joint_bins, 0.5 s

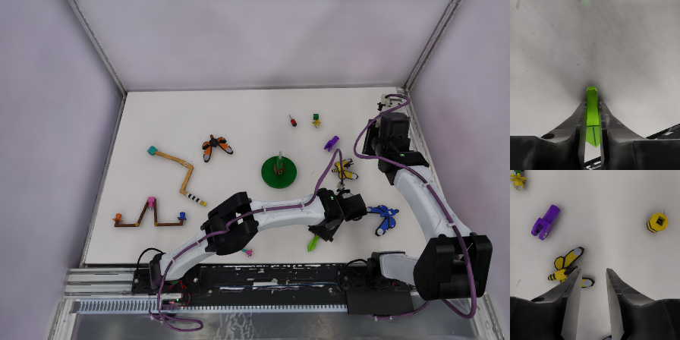R joints 2 72 53 -18 10 6, 363 -315 181, 79 -13 -59, -15 -99 2, 26. L joints -75 137 114 -55 -9 -36, 136 -157 17, 20 -14 -97, -61 -79 -1, 11. Camera -150 17 968, 48 2 -88, -1 -100 -3

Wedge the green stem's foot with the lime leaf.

127 94 124 89 86 163 77 147 84 84 144 143 117 0
